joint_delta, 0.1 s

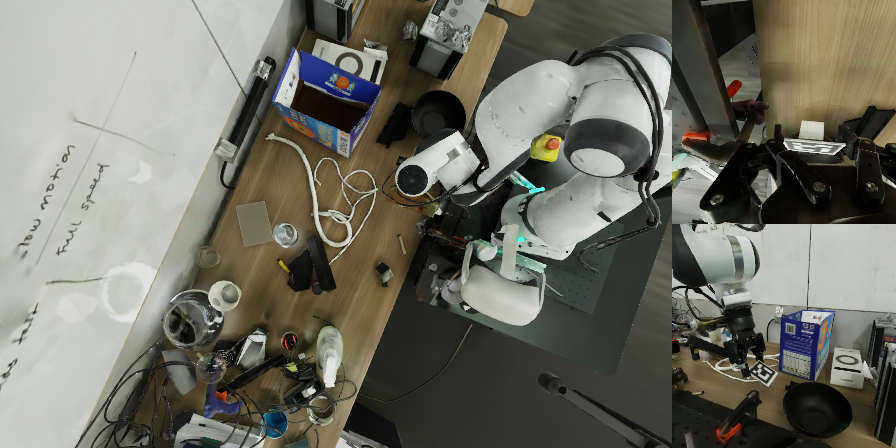R joints -35 15 34 -156 -63 145 146, 314 -28 129, -13 -36 -92, 99 2 -14, 67. Camera 441 323 1407, 3 -7 -100, -91 -41 0

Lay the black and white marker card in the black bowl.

R409465423489477590450460
